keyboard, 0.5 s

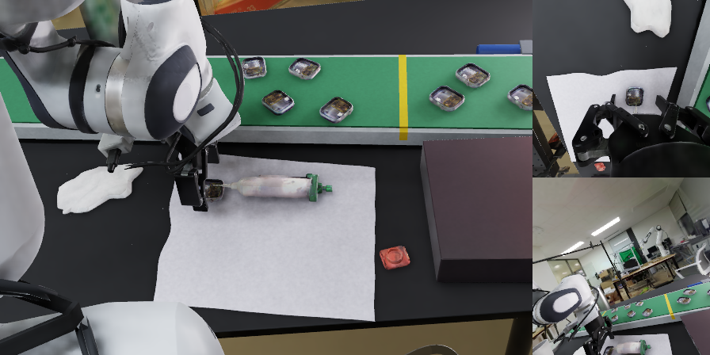R -167 730 608, -1 100 0, 13 0 99, 88. Camera 748, -8 76 64, 99 11 0

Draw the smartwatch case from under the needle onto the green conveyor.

> w1 x43
